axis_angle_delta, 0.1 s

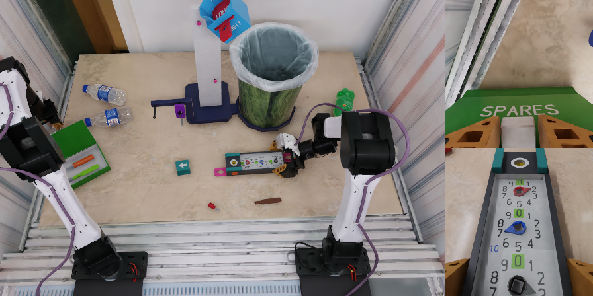R 314 -176 23, -5 85 -52, 100 5 -1, 68. L 383 512 124, -5 -2 -100, 52 -86 -1, 24. Camera -168 -5 967, 49 0 -87, -2 -100 -1

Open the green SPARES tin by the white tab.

right position: 0.4 0.0 -0.3; rotation: -0.27 -0.96 0.00 2.0; gripper: 2.7
left position: 0.3 -0.1 -0.1; rotation: 0.22 -0.58 -0.79 0.9; gripper: 2.2
